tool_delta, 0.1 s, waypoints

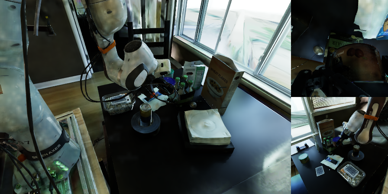R 99 475 618, 43 84 34, -63 0 78, 82. Camera 626, -1 65 76, 100 1 0

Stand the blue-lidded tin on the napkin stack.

R501460486505496507460
